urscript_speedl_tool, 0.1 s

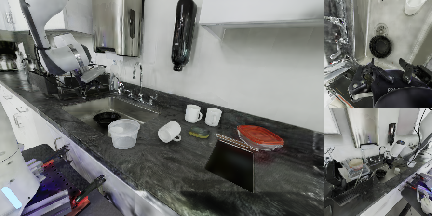R -396 264 789, 16 92 37, -37 40 -84, 86. Camera 336, 4 35 94, 100 -10 0

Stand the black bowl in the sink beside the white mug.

halt
